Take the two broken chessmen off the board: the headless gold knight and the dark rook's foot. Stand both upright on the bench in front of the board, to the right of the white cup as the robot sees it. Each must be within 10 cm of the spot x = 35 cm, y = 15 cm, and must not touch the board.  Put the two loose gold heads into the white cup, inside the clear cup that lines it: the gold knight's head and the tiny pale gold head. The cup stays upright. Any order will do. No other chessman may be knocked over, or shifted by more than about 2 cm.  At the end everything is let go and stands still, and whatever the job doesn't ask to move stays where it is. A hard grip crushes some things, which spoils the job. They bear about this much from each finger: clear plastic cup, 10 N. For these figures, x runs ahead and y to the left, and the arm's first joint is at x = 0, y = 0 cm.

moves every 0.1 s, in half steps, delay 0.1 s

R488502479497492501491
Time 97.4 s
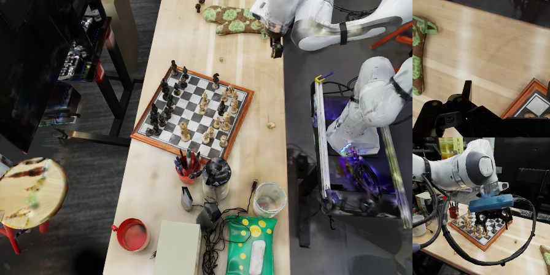C563 R555722457506596529519527406088e664641404

R476506457496482501491
R465510434493474502482
R457512421491468501489
R452512415491466503480
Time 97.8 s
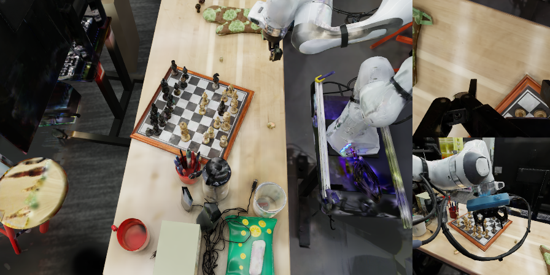C563 R552723450504596528528525407068e664641405

R451512417489466503489
R450512416489464503479
R449512418489464503488
R449512418489464501485
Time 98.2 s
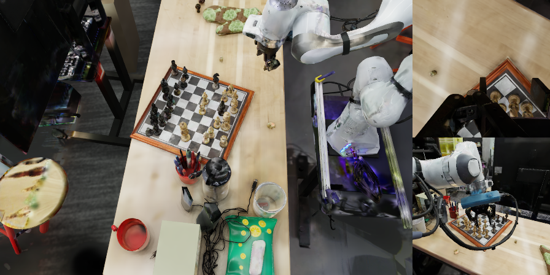C563 R545725437500597524544521413048e663641407

R449512418489464501494
R447510417489464501500
R443508416489464501500
R443506416488466498500
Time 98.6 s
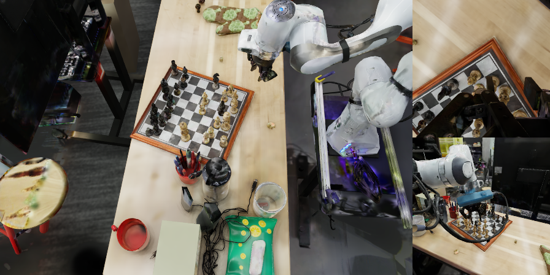C563 R540727425496598519558517421042e659640409

R441506418488466498500
R439506417488466498500
R439506417490464499500
R439506417490464497500
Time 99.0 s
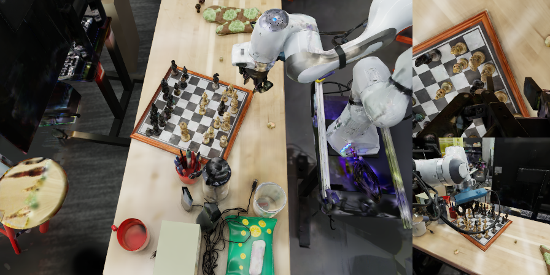C563 R533729411495599513573512432042e653638410

R439506415490464497500
R438504414490464497500
R438506414490464497500
R438506414489464496500
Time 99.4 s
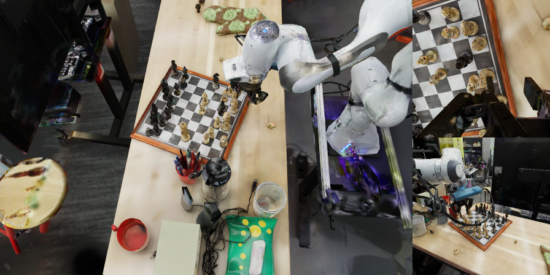C563 R527731399496600508584508446042e645637409

R438506414489464496500
R437512416491464495500
R438518419491466495500
R450514440492476498500
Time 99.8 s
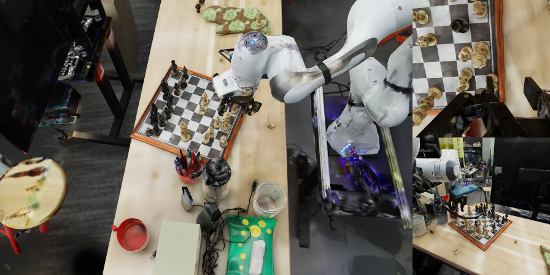C563 R522732389497600505591504459042e637637408

R457524452492478498500
R464530463492478498500
R467532466492478498500
R471526472494482500500
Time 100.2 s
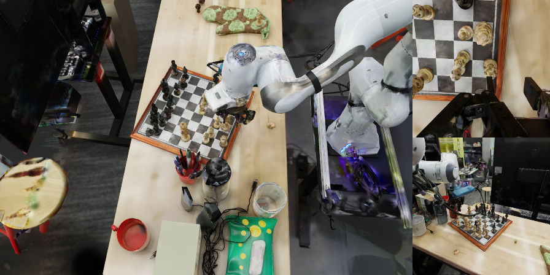C563 R518737383500600502595501469042e630637406

R475524479496488501500
R480520485496492501500
R481516487495494503500
R483514488495494503500
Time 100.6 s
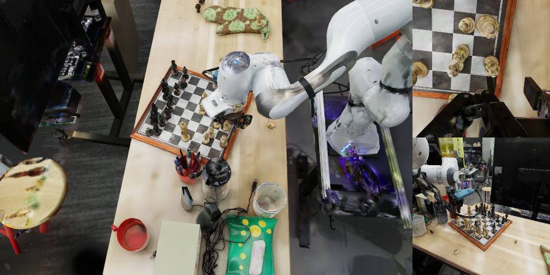C563 R517742382501600502596500473042e627638405

R485514489495494503500
R487516489495494503500
R489518490495496503500
R489514490495496503500
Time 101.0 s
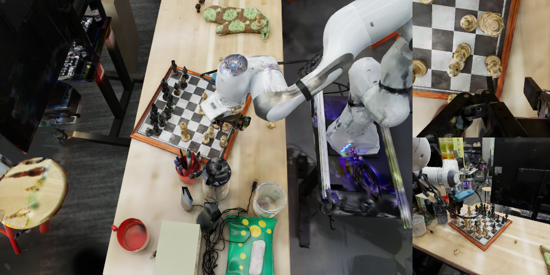C563 R516744381501600502597499475042e625638404

R490508491495496503500
R492504491495498503500
R492500491495498503500
R492498491495498503500
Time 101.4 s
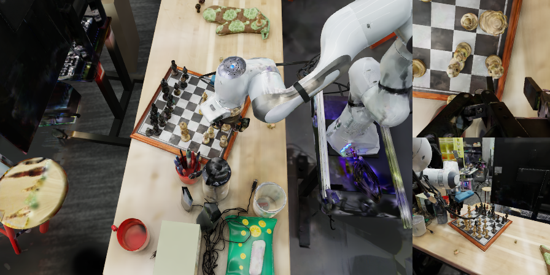C563 R516745381502600502597499475042e624638404

R492498491
R494498494
R497500497
hold
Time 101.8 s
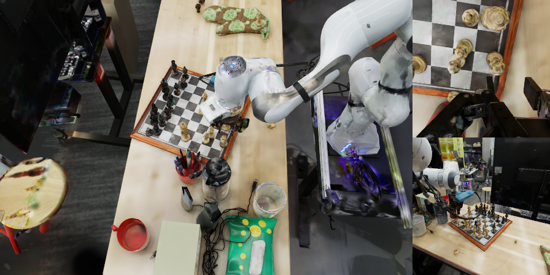C563 R515745380501600500597499476042e624638404

hold
hold
hold
R496526507
R492550510
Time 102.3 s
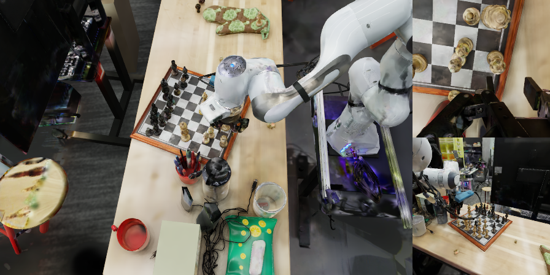C563 R515745380500600499597500476042e623638404

R492576510
R496592507
R499582504
R499566502
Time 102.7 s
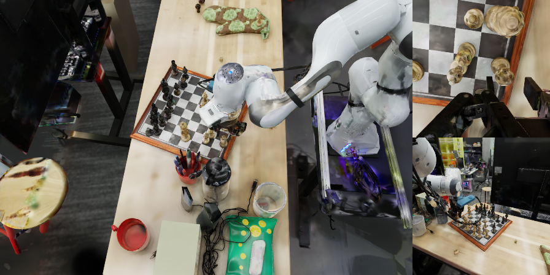C563 R514757381500600499597500476042e619639403

R499536502
R499514502
hold
R501496503
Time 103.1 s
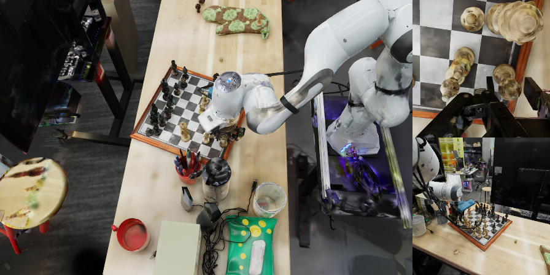C563 R514762381501600500597499476042e615640402

R501496503
R501496503
R501496503499500502460
R502496501499500502460
R504496501500500500461
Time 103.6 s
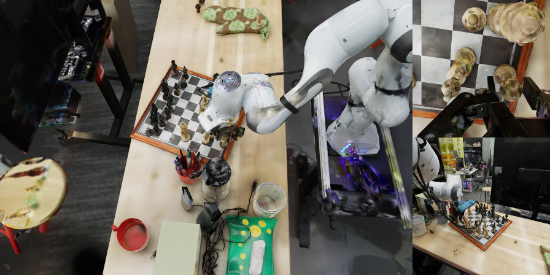C563 R513762382500600499597500476030e615640402

R504498499500500500470
R504498499500500500475
R504500499500500500475
R504500499500500500475
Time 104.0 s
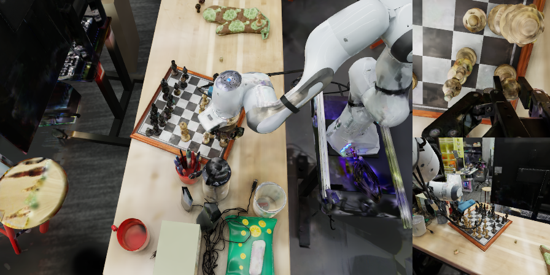C563 R513762382500600499597500476026e616640402

hold
hold
hold
hold
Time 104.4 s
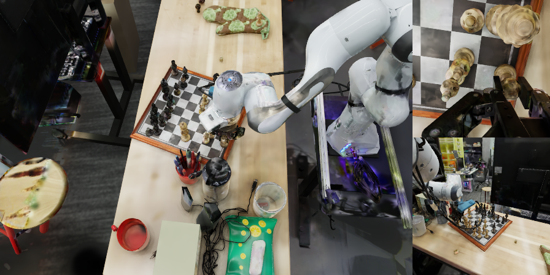C563 R514761381500600499597500476026e617640402

R498490499
R498480499
R498456499
R500436500
R502424501
R504418501
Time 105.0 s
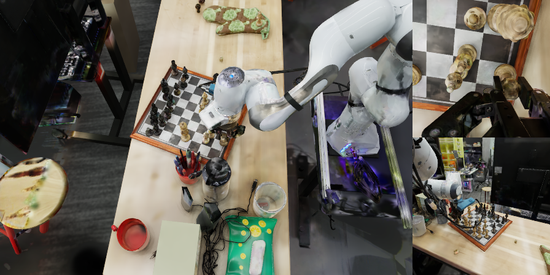C563 R513755381498600499597502476026e620639403

R504440501
R503464503504500495490
R501486503504500495490
R501496504504500493490
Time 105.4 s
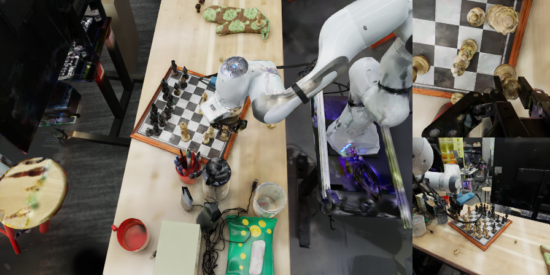C563 R514748381497600498597502477026e624638404

R499500504504502493490
R498500506504502493490
R494498504504502495490
R492500504
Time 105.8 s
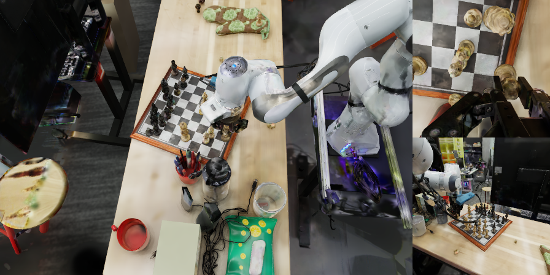C563 R515748381499600498597500476026e623638404

R493502502
R495504503
R497504501
hold
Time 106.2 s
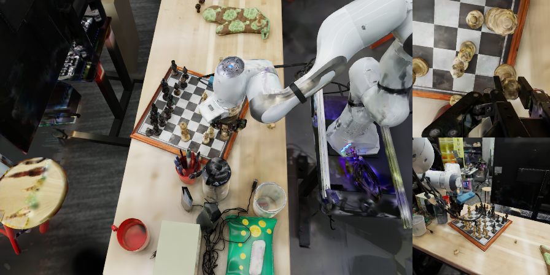C563 R514748382500600500597500476026e622639404

hold
hold
hold
R515498492499516502490
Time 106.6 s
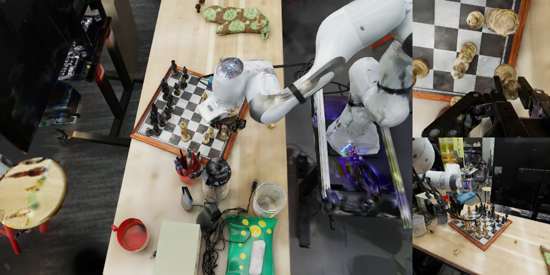C563 R514748382500600500597500476026e622639404

R530498487499532502490
R542500482499544502490
R554500482499548502490
R560498484499552502490
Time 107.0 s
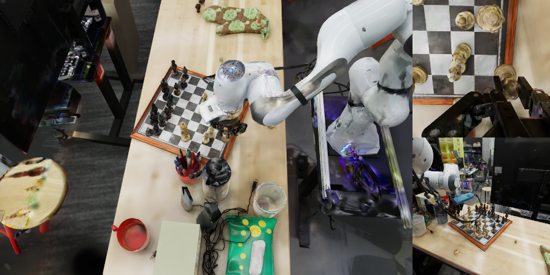C563 R516749379501600500591499458026e623638403

R564498485499552502490
R564498485499554502490
R564500485499554504490
R563502487499554504490
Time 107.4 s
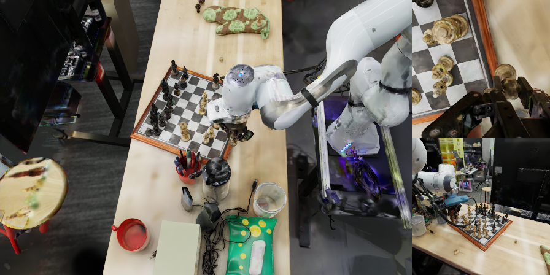C563 R523749375501600501573499432026e629638404

R563504487499554504490
R561506488499554504490
R559508488498556506490
R557510487498556506490
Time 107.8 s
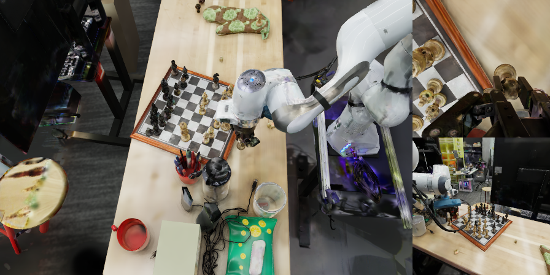C563 R529749372502600502555500417026e633637404

R557512485496556505490
R556514484496556507490
R554516484496556507490
R552518483494556506490
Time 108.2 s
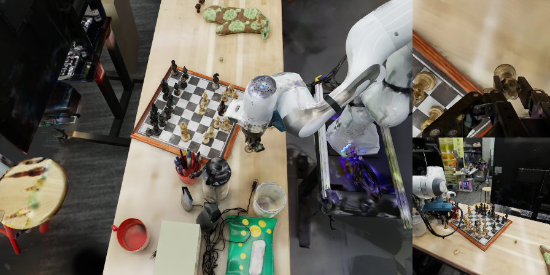C563 R536751370502600503530502405026e638637404

R550520483494556506490
R547526484494554506490
R545528483493552508490
R545540485494536506490
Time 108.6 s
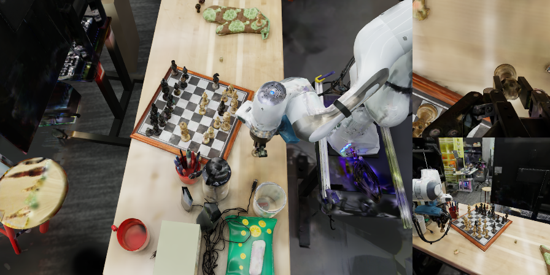C563 R542754367502600503503503400026e642637404

R540544488494522506490
R534544492494512506490
R527538494494508506490
R520534496494504506490
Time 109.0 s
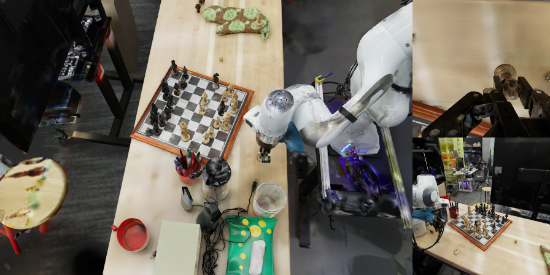C563 R546760365502600503495503400026e643637403

R514530496494504504490
R512528496494502504490
R508526494494502504490
R506526496494502504490
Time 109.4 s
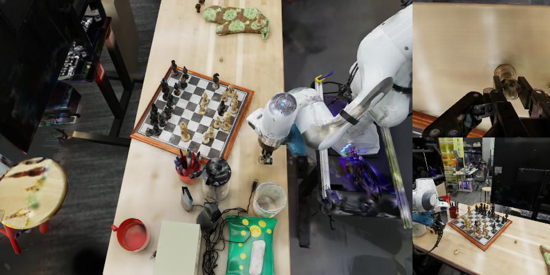C563 R548763365501600503495503400026e643637403

R504526495494502504490
R504524495495502503490
R503524497495502503490
R501518496495502503490
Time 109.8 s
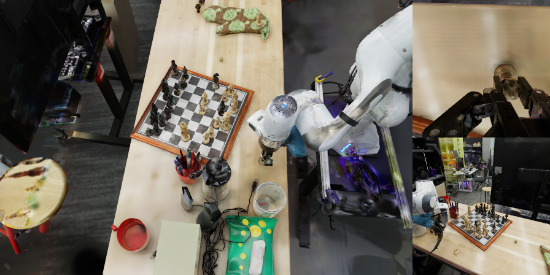C563 R548765365501600503495503400026e642637403

R501516496494502504490
R501512498494502504517
R503510499494502504517
R503510499495502503517
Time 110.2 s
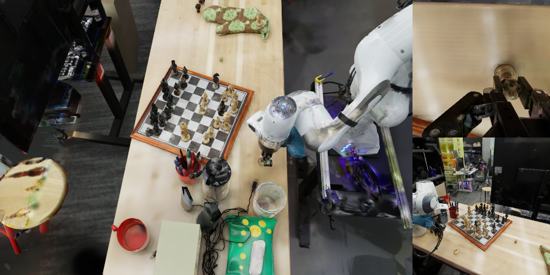C563 R548766365501600503495503400031e641637403

R503510499495502503511
R504508499
R503506499
hold
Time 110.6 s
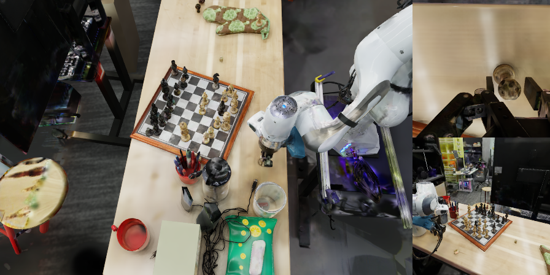C563 R548767364500600501493501400042e641637403

hold
hold
hold
hold
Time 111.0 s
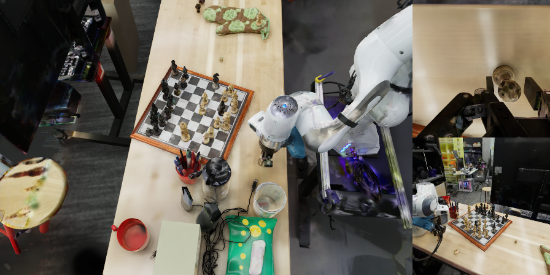C563 R548767364500600500493500400042e641637403

hold
hold
hold
hold
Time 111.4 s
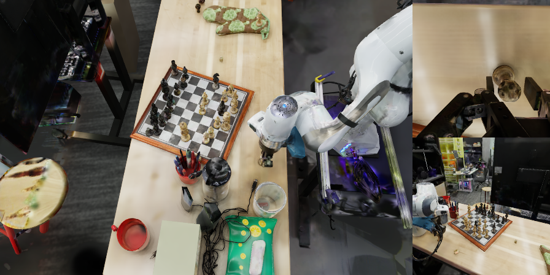C563 R548767364499600500494500400042e642637403

hold
R500480500
R500462500
R499422502
R503388503501498498500
R489374507503492499500
R475374511502488501500
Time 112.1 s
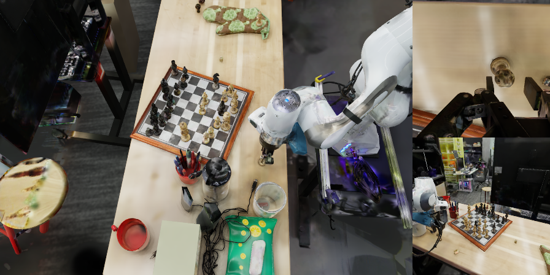C563 R547753364497600500496500400042e648638404

R456402519502486501500
R437430526504486499500
R422458531506486496493
R412476532508486496493
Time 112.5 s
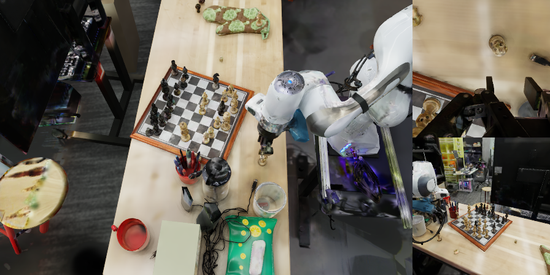C563 R540741365494600498502499400041e650638405

R403488532508484494491
R400494530508484494500
R396494529508484494495
R394494528508484494500
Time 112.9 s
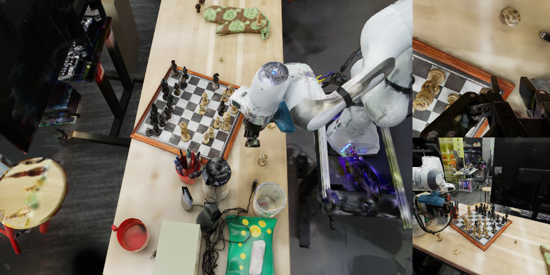C563 R527738369492600499510500401031e642637404

R394492528508486494500
R396492529508486494500
R396492529508486496500
R397492532509484497500
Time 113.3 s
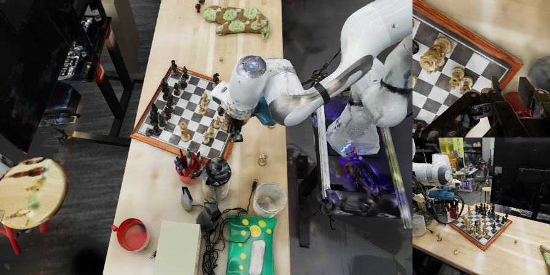C563 R511735372490600499519500402029e630638403

R397492532509484497500
R397492532510484495500
R395494531508486494500
R395494531508486496500
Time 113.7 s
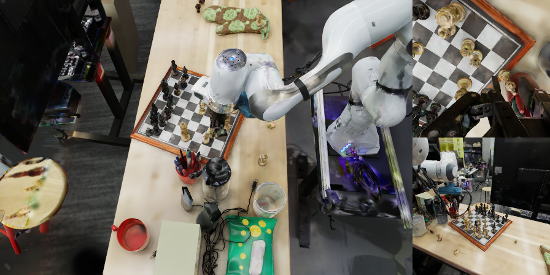C563 R500733375489599499525502403029e621639402

R393496530508486496500
R395496531509484497500
R395498531509484497500
R393498530509486497500
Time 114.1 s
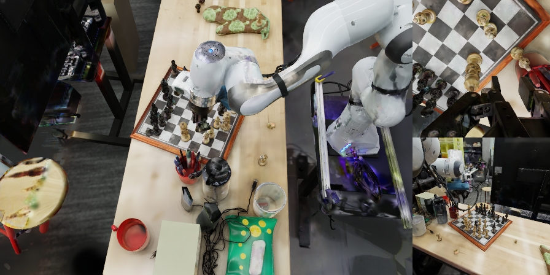C563 R486730378487599498533503406029e610642402

R393500532509486497500
R393502532509486497500
R391506532508486496500
R391510532508486496500
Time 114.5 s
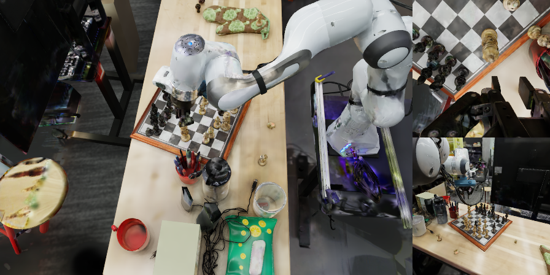C563 R472728382485599498540504408029e599647402

R391514532508486496500
R389520529508486496500
R391528525508486496500
R393534524507486498500
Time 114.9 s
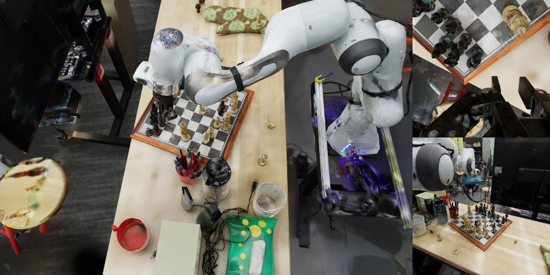C563 R458728386484599497547505412029e588655402

R419534518508490496500
R430540515508490496500
R441544512508492496500
R446544512507492498500
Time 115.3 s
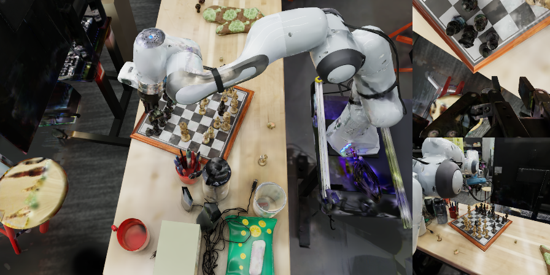C563 R448732388483599497551506414029e578663403

R457538509508494496500
R468540508506496496500
R477538507506498496500
R484538505506498496500
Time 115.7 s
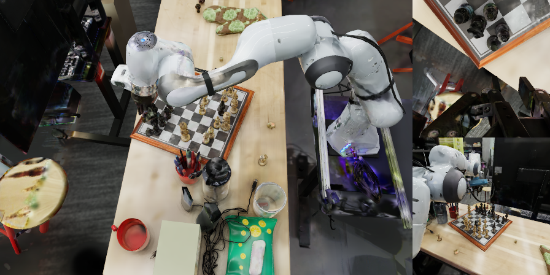C563 R443736389483598496554506416029e574669403

R486536504506500496500
R487536502506500496500
R487536502506500496500
R487536502506500496500
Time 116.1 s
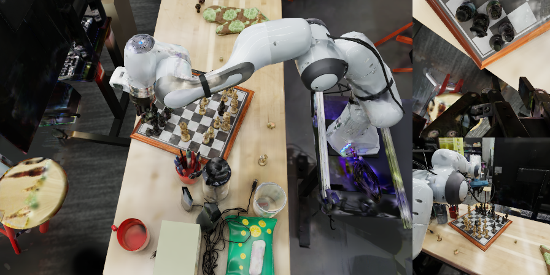C563 R442738389483599496554506416029e572671403

R489532503508500496500
R491526501508500496500
R495522503507500498500
R497518501507500498500
